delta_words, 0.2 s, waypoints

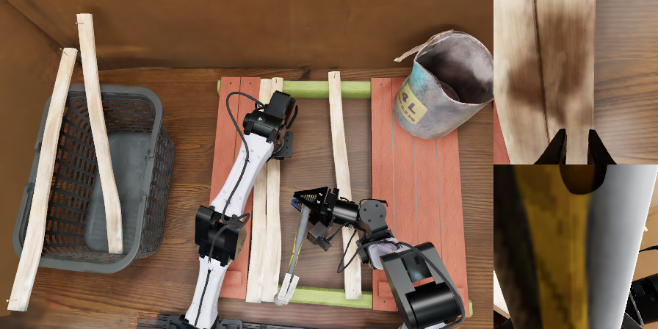R 1 985 177, -94 3 33, 9 -94 34, 36. L -57 1051 322, 1 100 9, 100 0 -8, 13. Camera 1128, -12 96 26, 99 13 0

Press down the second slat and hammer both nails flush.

R left 24 up 8 away 3 tipaway 4 ccw 1 close 36 L left 1 down 2 near 1 tipaway 0 close 1
